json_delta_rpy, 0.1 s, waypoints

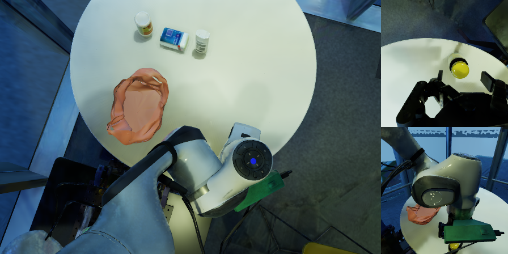R 353 -285 135, -1 0 -100, -70 71 1, 78. Camera 315 -186 921, 14 4 -99, 30 -95 0

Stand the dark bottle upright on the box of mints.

{"arm": {"position": {"x": 0.5, "y": 3.2, "z": -35.3}, "rotation": {"roll": 0.0, "pitch": -0.4, "yaw": -0.2}}}
